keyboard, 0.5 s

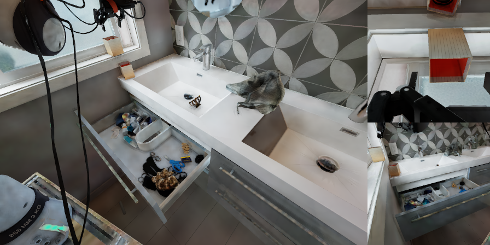R -396 183 937, -29 90 32, -72 1 -69, 87. Camera 447, -4 69 72, 100 6 0

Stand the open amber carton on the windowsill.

> d5 r10 s5
